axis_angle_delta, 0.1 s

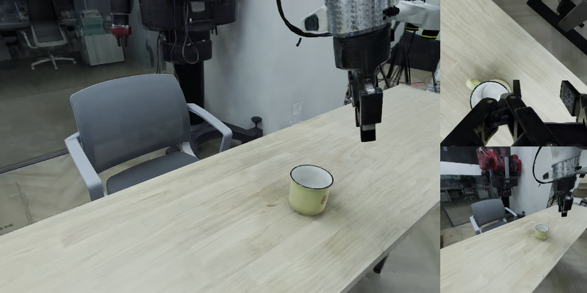R 476 -64 258, -19 -20 -96, -63 78 -4, 46. Camera 287 392 473, 69 -52 -50, -61 -79 -1

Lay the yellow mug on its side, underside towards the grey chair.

position: 2.8 0.9 -3.8; rotation: -0.56 0.17 0.81 9.7; gripper: 4.6
